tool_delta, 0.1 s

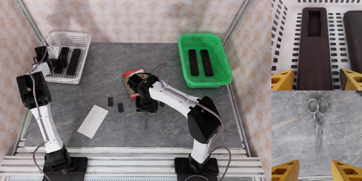R 54 881 378, 1 100 -1, 100 -1 -7, 36. L -460 951 746, 8 69 72, 100 -2 -9, 57. Camera 981, 0 87 49, 100 0 0

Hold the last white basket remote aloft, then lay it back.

R496504487499500500499 L520519446501498500499
